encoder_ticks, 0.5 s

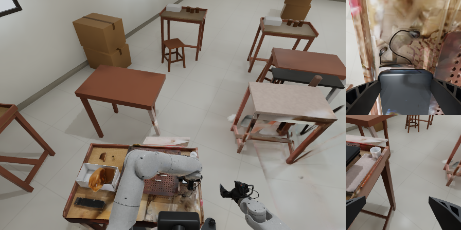R joints -6 21 -30 -133 73 8 -12, 359 -304 157, 78 23 -58, 26 -96 -3, 89. L joints 155 100 -134 -87 -19 -5 -45, 396 -70 105, 16 1 -99, -5 100 0, 74. Camera -64 22 1205, 68 2 -74, 4 -100 2
1975,2289,1704,532,2879,2139,1917,89,3809,3184,528,1057,1827,1989,1541,74

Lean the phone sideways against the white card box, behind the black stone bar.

1975,2289,1704,532,2879,2139,1917,89,3785,3125,511,981,1804,2060,1516,33
